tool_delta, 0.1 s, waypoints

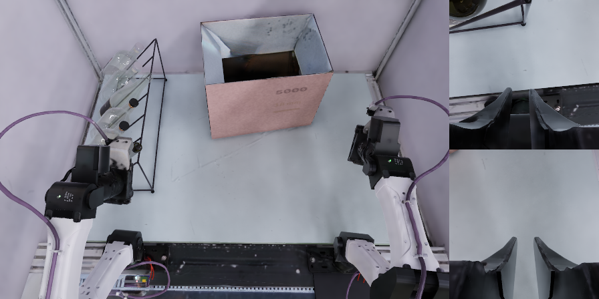R 362 776 448, 18 67 72, 97 1 -25, 19. L -280 748 320, 8 83 56, 99 0 -14, 19. Camera 954, -2 86 51, 100 3 0

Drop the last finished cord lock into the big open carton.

R462521516503498496501 L500500501500500500501
